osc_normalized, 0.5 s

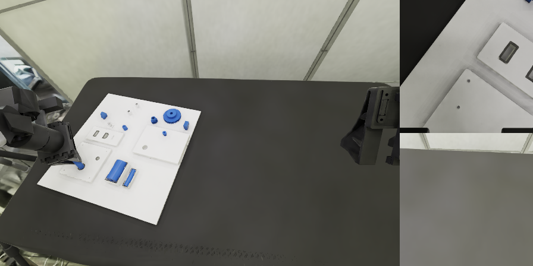R 338 -246 238, 76 1 -65, 2 -100 0, 73. L 395 405 43, 38 15 -91, 37 -93 0, 13. Camera 161 7 526, 57 8 -82, 4 -100 -6

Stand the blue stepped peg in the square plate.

[0.000, 0.000, 0.000, 0.000, 0.000, 0.000, -0.99, -0.040, -0.012, -0.025, 0.086, -0.214, 0.006, 1.00]
